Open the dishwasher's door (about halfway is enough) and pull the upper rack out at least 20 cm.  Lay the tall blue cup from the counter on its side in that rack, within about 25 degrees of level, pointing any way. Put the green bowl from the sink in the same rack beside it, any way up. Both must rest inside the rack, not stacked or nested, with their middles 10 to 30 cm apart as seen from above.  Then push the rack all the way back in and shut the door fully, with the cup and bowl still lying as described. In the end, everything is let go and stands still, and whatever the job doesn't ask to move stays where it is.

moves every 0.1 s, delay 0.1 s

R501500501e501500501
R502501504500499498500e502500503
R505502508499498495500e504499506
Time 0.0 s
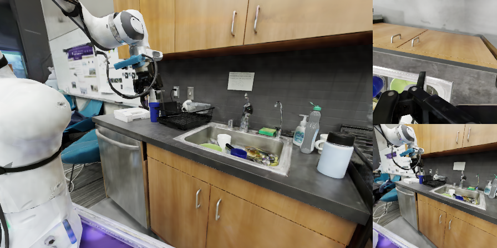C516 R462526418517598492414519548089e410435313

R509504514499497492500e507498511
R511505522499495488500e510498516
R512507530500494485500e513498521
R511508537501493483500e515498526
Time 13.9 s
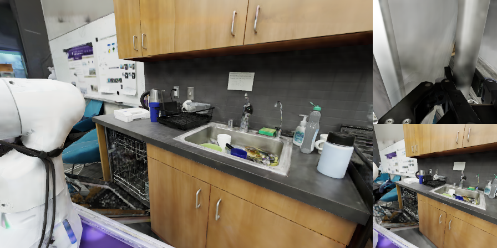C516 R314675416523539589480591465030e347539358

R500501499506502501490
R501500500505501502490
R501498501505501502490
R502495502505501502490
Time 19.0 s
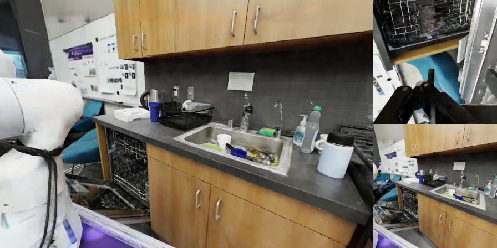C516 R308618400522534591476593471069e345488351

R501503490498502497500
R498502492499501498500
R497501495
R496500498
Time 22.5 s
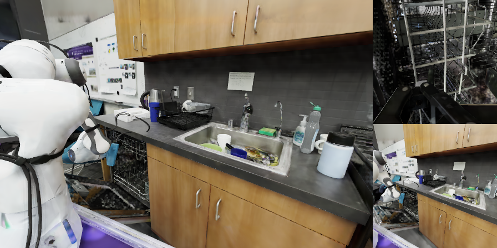C516 R395623502543530585479595477069e379499393

R507513501495497500500
R496512497496497501500
R495512496496497501500
R498511496496497500500
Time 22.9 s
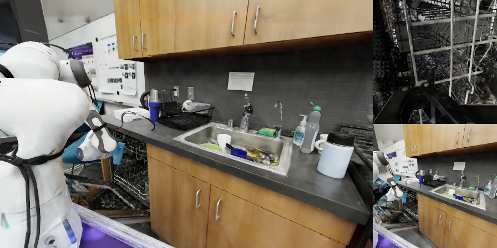C516 R400624505543531585480595476069e383500395

R500511496496498500500
R501509497497498500500
R502506498
R502503499
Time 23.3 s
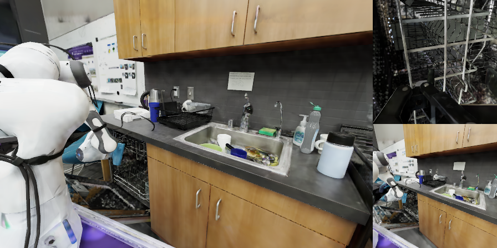C516 R399626504541533585481594473069e383501395

R502501500
hold
hold
hold
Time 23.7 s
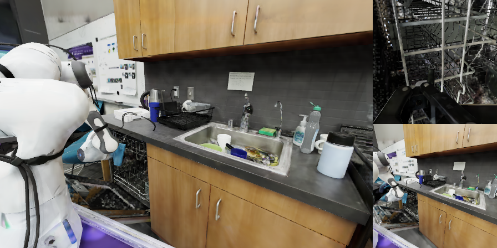C516 R400627504541534585480594472069e383501395

hold
hold
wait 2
R505503510
R509506519
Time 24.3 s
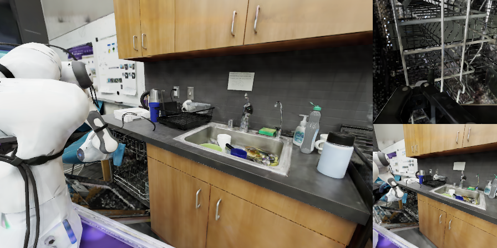C516 R400626504541534585480594472069e384502396

R512509526
R512512527
R510513523
R506514519
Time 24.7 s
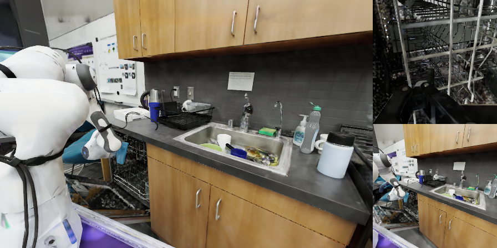C516 R404627511542534584480594472069e387504397

R503513515
R501512513
R501511512
R502510511
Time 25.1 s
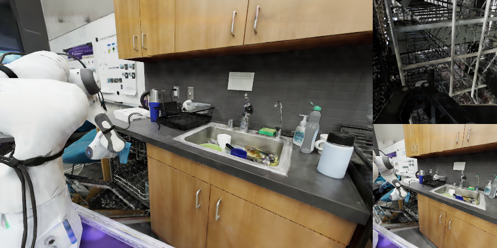C516 R405629514542534584480594472069e389508399

R501509509
R501509508
R501509508
R500508506
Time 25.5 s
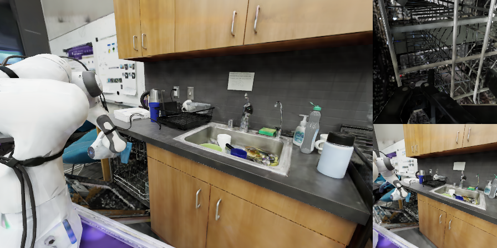C516 R406630516541534584480594472069e390510399

R499507504
R499506502
R498506501
R498506501500499500460
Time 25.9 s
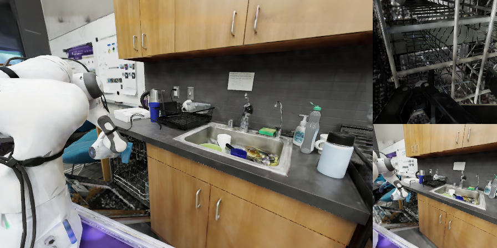C516 R406630517541534585480594472069e391511400

R498506501500499500460
R499505501500500500460
R499503501500500500460
R500502500500500500460
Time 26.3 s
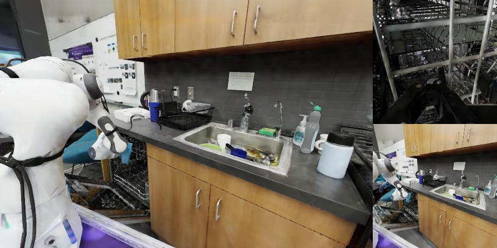C516 R406631517541534585480594472043e391512400

R500501501500500500460
R500501501500500500460
R500501501500500500460
hold
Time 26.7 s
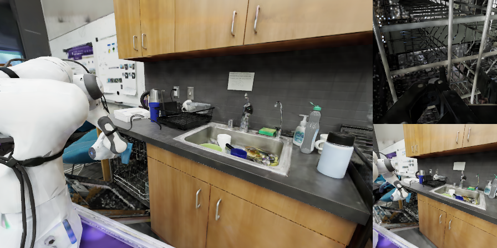C516 R406631517541534585480594472043e390512399

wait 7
R497500496
R494500492
R487500482
R479500472
R471500460
R462500449
R457500441
R462500449
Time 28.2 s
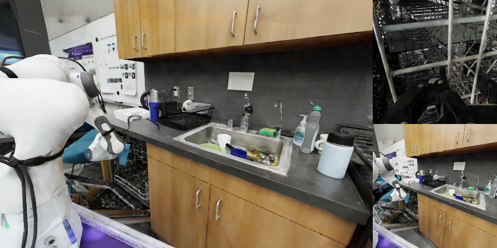C516 R402631511541533585480594473043e387509398

R461500447
R461500447
R459500444
R465500452
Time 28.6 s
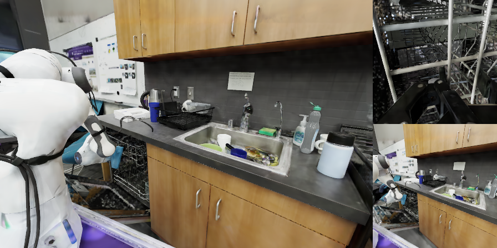C516 R394631502542533585480594473043e381505395

R463500450
R462500448
R459500444
R465500452
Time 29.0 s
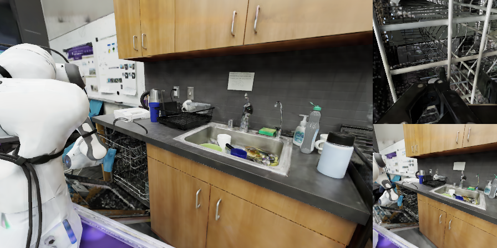C516 R387631493542533584480594473043e376502392

R463500450
R462500449
R459500445
R465500453
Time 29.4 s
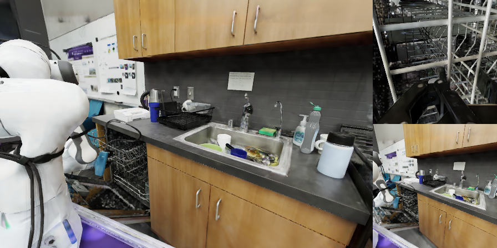C516 R380631483543533584480594473043e372499389

R464500451
R463500450
R460500446
R466500454
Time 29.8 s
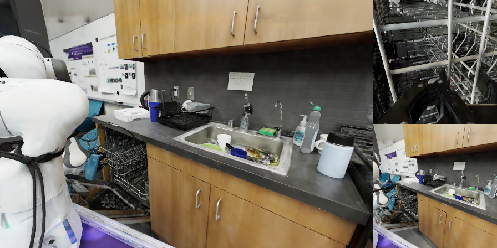C516 R373631474543533584480594473043e368497386

R465500452
R464500451
R462500448
R467500456
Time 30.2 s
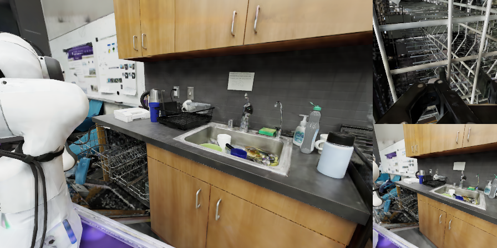C516 R367631466543533584480594473043e365496383

R468500457
R470500460
R472500462
R474500465
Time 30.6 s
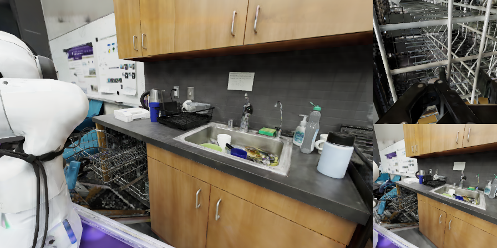C516 R360631456543533584480594473043e362495379

R476500468
R479500471
R481500474
R483500477
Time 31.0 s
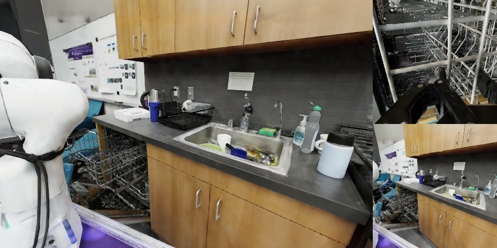C516 R357631452543533584480594473043e360495377

R484500478
R484500478
R483500477
R484500478
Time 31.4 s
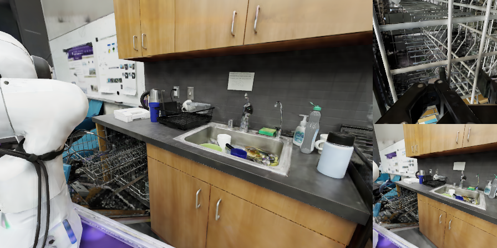C516 R355631450543533584480594473043e359495377

R485500480
R487500482
R489500484499498501522
R489500485499498501522
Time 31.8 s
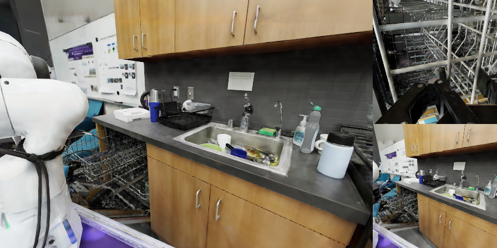C516 R354631448543533584480594473043e358495376

R489500485499498501522
R492498488500498501515
R499496493501499500505
R506495498
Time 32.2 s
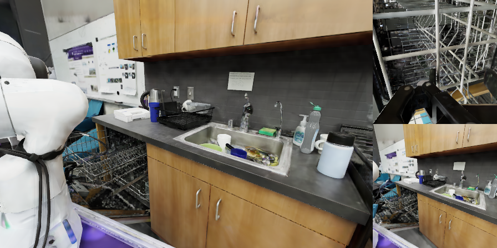C516 R350632445540535585480594471065e358495375

R508496499
R507496498
R507496499
R506496499
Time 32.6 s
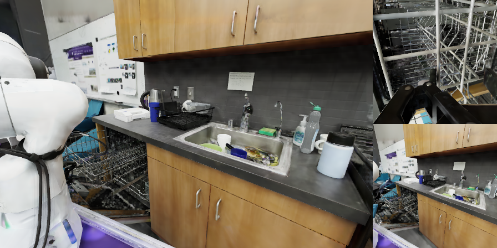C516 R351632445541534585480594472065e357495375

R504496500
R501496501
R499495502
R497496502
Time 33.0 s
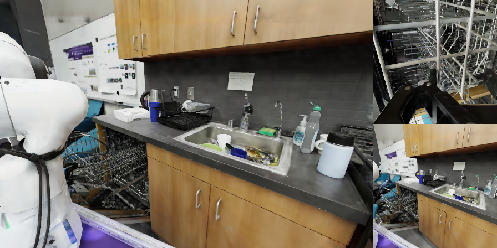C516 R352632444541534585480594472065e358495375

R498497502
hold
hold
hold
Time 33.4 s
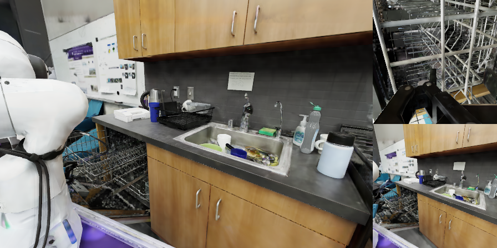C516 R352631445541534585480594472065e357494374

hold
R495493488
R491486475
R490464473497500496500
R491443475495501493500
R494427481492501490500
